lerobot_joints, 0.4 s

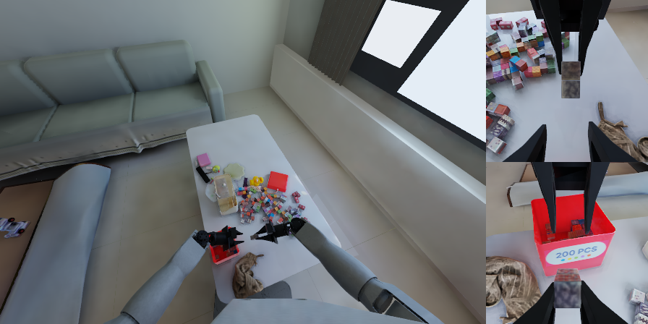R joints -5 -25 41 68 -3 22 60, 363 -10 166, -13 91 -39, 99 14 0, 19. L joints -7 31 -32 -81 0 -11 47, 354 73 172, 13 -86 -49, -99 -14 0, 35. Torso joints -170. Base. Camera 162 59 1059, 61 0 -80, 0 -100 -1
{"right_j1.pos": -5.0, "right_j2.pos": -25.4, "right_j3.pos": 41.0, "right_j4.pos": 68.5, "right_j5.pos": -3.0, "right_j6.pos": 22.4, "right_j7.pos": 59.6, "right_grip.pos": 22, "left_j1.pos": -7.3, "left_j2.pos": 30.8, "left_j3.pos": -31.6, "left_j4.pos": -81.4, "left_j5.pos": -0.1, "left_j6.pos": -11.5, "left_j7.pos": 47.3, "left_grip.pos": 39, "t1.pos": -170.0, "forward.pos": 0.0, "left.pos": 0.0, "turn_left.pos": 0.0}

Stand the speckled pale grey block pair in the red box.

{"right_j1.pos": -5.0, "right_j2.pos": -25.3, "right_j3.pos": 42.4, "right_j4.pos": 71.6, "right_j5.pos": 0.9, "right_j6.pos": 18.3, "right_j7.pos": 57.4, "right_grip.pos": 9, "left_j1.pos": -9.2, "left_j2.pos": 35.9, "left_j3.pos": -29.2, "left_j4.pos": -84.5, "left_j5.pos": 0.9, "left_j6.pos": -10.1, "left_j7.pos": 48.2, "left_grip.pos": 39, "t1.pos": -170.0, "forward.pos": 0.0, "left.pos": 0.0, "turn_left.pos": 0.0}
